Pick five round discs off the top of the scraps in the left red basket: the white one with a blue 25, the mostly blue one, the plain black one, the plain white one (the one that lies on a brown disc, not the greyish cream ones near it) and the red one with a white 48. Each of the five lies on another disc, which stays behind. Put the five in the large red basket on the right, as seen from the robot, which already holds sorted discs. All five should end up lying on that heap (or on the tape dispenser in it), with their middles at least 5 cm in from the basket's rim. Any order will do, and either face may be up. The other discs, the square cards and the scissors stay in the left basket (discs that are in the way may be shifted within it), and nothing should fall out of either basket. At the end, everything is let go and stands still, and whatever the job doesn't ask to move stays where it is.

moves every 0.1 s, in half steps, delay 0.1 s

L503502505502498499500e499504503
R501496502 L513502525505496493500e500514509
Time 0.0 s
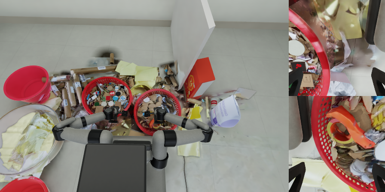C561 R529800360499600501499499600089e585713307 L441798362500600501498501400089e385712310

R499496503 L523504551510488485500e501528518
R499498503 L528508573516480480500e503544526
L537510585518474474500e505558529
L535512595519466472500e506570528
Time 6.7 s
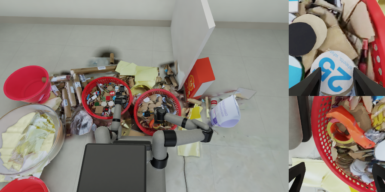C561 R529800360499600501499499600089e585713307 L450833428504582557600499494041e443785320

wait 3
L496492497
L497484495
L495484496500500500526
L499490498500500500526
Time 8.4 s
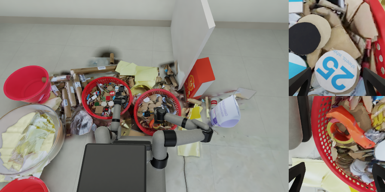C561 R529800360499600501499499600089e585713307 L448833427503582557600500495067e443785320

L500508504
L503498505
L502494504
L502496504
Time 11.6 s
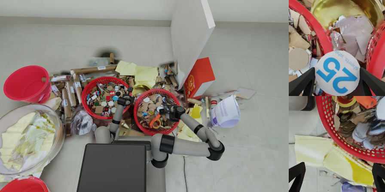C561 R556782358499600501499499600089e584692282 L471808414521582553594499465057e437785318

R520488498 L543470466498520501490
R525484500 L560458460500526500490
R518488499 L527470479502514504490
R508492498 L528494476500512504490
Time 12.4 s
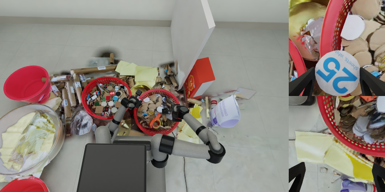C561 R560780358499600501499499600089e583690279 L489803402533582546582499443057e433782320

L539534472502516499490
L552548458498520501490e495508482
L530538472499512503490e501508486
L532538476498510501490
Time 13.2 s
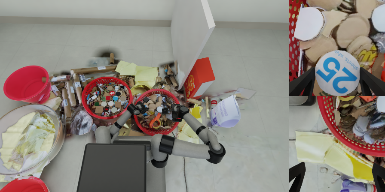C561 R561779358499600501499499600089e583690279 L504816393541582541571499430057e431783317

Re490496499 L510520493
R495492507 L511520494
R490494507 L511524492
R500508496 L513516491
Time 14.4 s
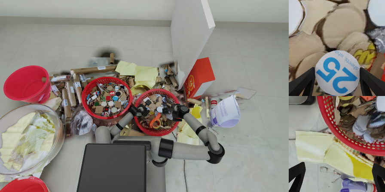C561 R561779358499600501499499600089e582690279 L508824391541582540570499429058e433784316

L503502494500500500507
L506502490
L505500493
L503498496
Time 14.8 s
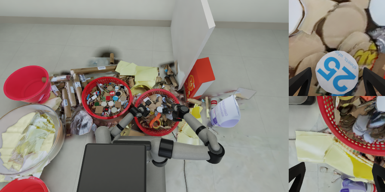C561 R561779358499600501499499600089e582690279 L508825391541582540570500429067e433785315

L503498496
hold
hold
hold
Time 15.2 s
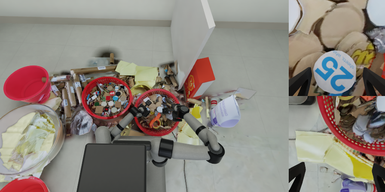C561 R561779358499600501499499600089e582690279 L508824391541582540570499429067e433785315

hold
L492476502
L481454503
L456438519
L429438532
L418462538501494502500
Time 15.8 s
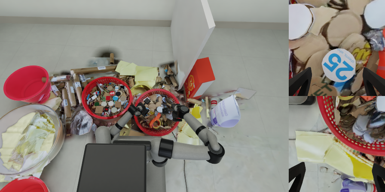C561 R561779358499600501499499600089e582690279 L504815392542582539570498429067e431784316

L427486533501494502500
L428500527498494501500
L453500519
L454496525e460476510
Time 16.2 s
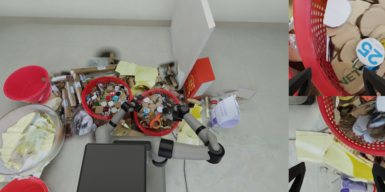C561 R561779358499600501499499600089e582690279 L489812398539583541573499432067e423780317

L450500525502498499500e452470508
L419504539502492504500
L440508528502492504500
L452508521
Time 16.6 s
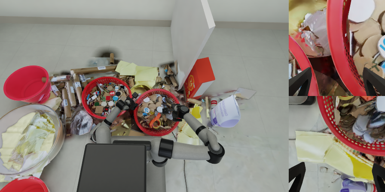C561 R561779358499600501499499600089e582690279 L479812402538582543575500434067e415776318

L447512524500496500500
L421516534499492503500
L445508525e470476503
L452508521500496500500
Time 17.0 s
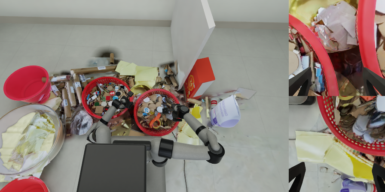C561 R561779358499600501499499600089e582690279 L469814407537582543577499436067e410774317

L440508528
L422516533501494502500
L443508524501494502500
L451506522500494500500
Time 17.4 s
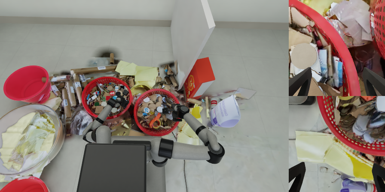C561 R561779358499600501499499600089e582690279 L458817411536582544579499438067e405770317

L440508528
L422512536501492502500
L444504526502494504500
L452506524503496501500
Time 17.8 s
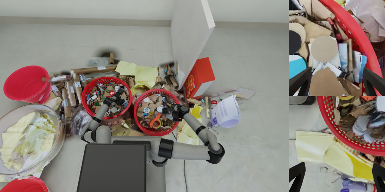C561 R561779358499600501499499600089e582690279 L448819415534583545581499441067e402767317

L441510530502496499500
L418516533501492502500
L443506524501494502500
L461514525
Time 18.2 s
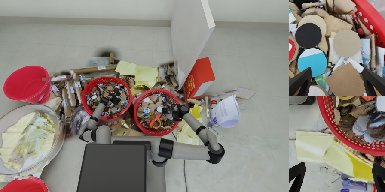C561 R561779358499600501499499600089e582690279 L437822419533583546583498444067e401765318

L466524530
L462530527501496502500
L477522521
L492508515
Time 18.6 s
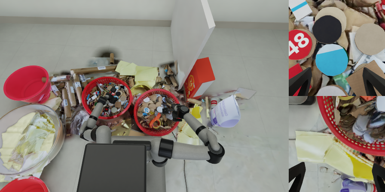C561 R561779358499600501499499600089e582690279 L430828424531583547584499446067e402764320

L498508513
L502512512
L504516512
L503512510
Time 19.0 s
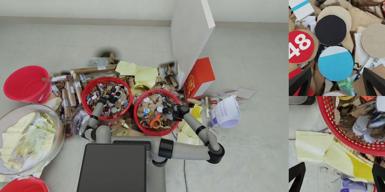C561 R561779358499600501499499600089e582690279 L429831425531583547584499446067e404765322

L503506510
L500506509
L500508509
L499508507
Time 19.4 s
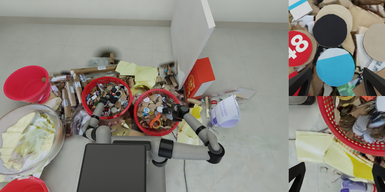C561 R561779358499600501499499600089e582690279 L430834426531583547584499446067e405766323

L502504508
L501500506
L499496507
L498496505
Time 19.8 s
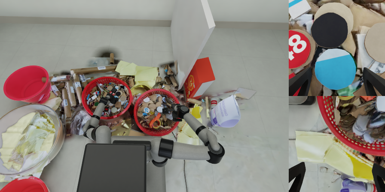C561 R561779358499600501499499600089e582690279 L430835427531583547584499446067e406766323

L498496505
L498496505
L498496505
L497498504
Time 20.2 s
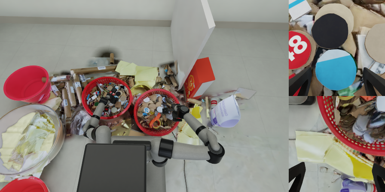C561 R561779358499600501499499600089e582690279 L430835427531582547584499446067e406766323

hold
hold
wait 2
L501504502
L502508504
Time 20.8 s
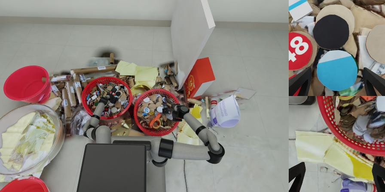C561 R561779358499600501499499600089e582690279 L430835427531582548584499446067e406766324

L504510503
L504508503
L503504501
hold
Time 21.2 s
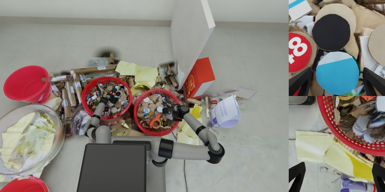C561 R561779358499600501499499600089e582690279 L430836428531582548584499446067e408766324

hold
hold
L502500499500500500475
L500500500500500500475
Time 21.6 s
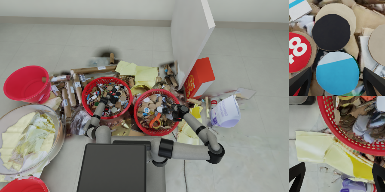C561 R561779358499600501499499600089e582690279 L430836428531582548584499446060e408766324

L500500500500500500487
L502500499500500500488
L502500499500500500488
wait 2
L503478496
L506454494
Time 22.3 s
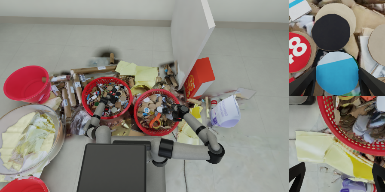C561 R561779358499600501499499600089e582690279 L431836428532582547584499446054e407766324

L527430490502502499490
L541426483
L565428476501504502490
L577440470499506503490
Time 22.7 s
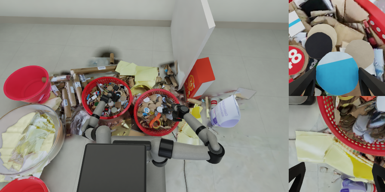C561 R561779358499600501499499600089e582690279 L439822426533581548583499444054e405764323

L582448467498508501490
L586444469500508500490
L591440471500508500490
L593440470500508500490
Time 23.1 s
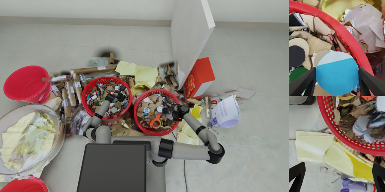C561 R561779358499600501499499600089e582690279 L456811419535583545580499440054e407765324

L591434476502508499490
L591434476502508499490
L585456477502506499490
L580480480502506499490e536506517
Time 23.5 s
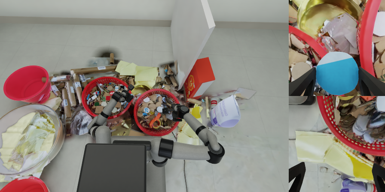C561 R561779358499600501499499600089e582690279 L474800414537583543576499435054e414767328

L573494479e534506513
L538498491
L538508500502502499490
L547526499
